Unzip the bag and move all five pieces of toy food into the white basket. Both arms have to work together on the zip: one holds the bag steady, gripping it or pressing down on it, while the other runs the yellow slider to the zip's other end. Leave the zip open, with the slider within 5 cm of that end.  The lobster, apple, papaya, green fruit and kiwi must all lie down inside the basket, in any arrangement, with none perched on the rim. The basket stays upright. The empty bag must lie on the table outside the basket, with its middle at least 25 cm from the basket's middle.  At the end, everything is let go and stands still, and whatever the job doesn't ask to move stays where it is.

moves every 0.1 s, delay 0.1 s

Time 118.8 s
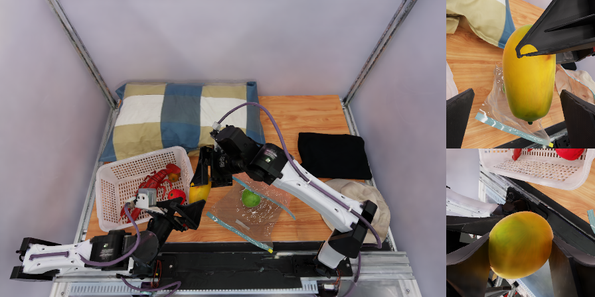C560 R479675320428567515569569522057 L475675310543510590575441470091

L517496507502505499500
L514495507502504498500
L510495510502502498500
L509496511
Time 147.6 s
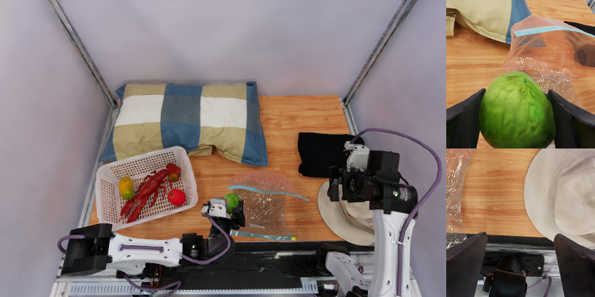C560 R589690320497586552600500505074 L503700317526510596594475477064

L470493508487488499490
L464492515486483495490
L471492513489485493490
L469493512490485491490
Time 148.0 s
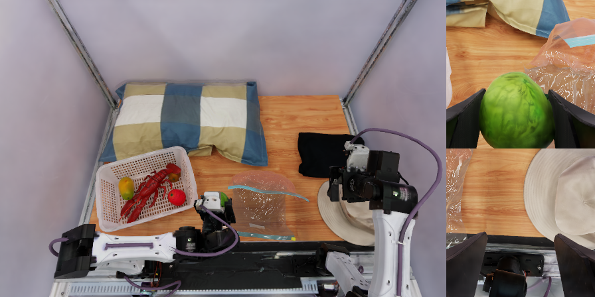C560 R589690320497586552600500505074 L493701320513522597598482491064

L469493511489484490490
L474490510490486489490
L473489511489485488490
L471494510488486488490
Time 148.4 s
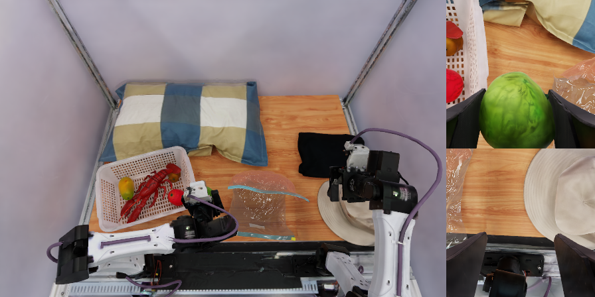C560 R589690320497586552600500505074 L482703324496529596598481510064

L474494509489487488490
L472493509489486487490
L472492507489486486490
L476491507490487486490
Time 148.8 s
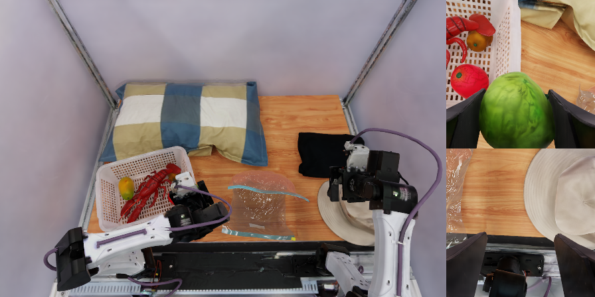C560 R589690320497586552600500505074 L470705328480538590594482528064

L474492506489487486490
L474494506489487486490
L477493505490488487490
L475493505491487486490
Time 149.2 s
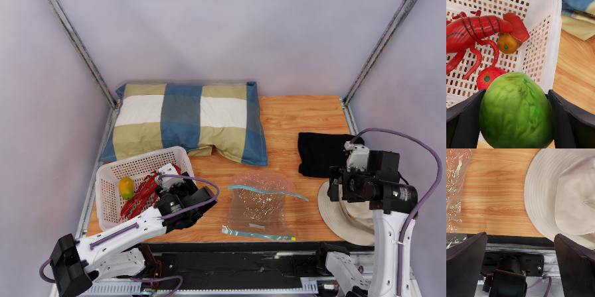C560 R589690320497586552600500505074 L457707330467549581586482547064

L475493504491488486490
L478492504492489486490
L476492503492488487490
L476493503491489487490
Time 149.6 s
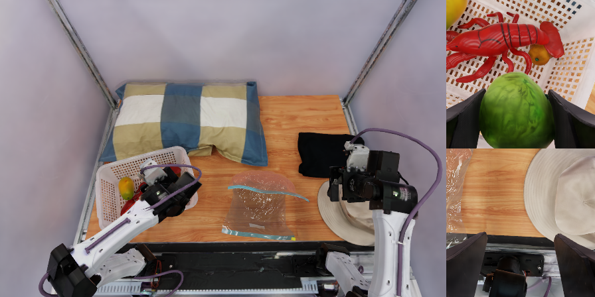C560 R589690320497586552600500505074 L445709331456559568575483564064

L481493503493490488490
L478494502492489488490
L478494501492489488490
L483493502494491489490
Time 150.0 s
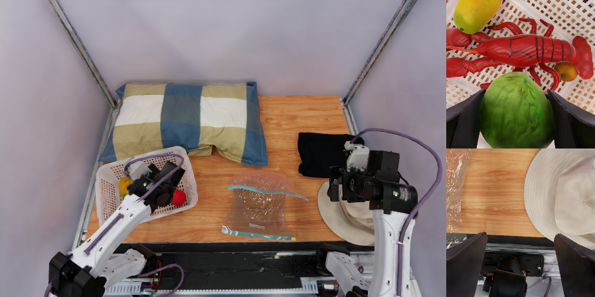C560 R589690320497586552600500505074 L433711330449568553563488577064

L479495501493489489490
L479496499493489489490
L485494502496491489490
L482494499495488490490
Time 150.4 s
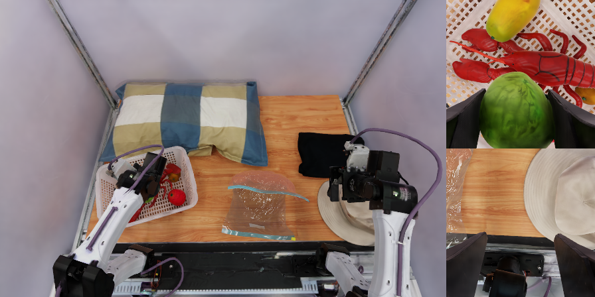C560 R589690320497586552600500505074 L422714327445575535547494588064

L482495498495487490490
L477496495494483489490
L473497492493480490490
L480497490494480490490
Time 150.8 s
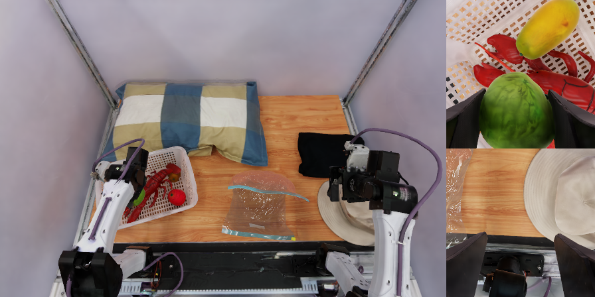C560 R589690320497586552600500505074 L412716324444581516530502595064

L484497491495479491490
L489501491497479492490
L490505492498479493490
L493513496501483495490
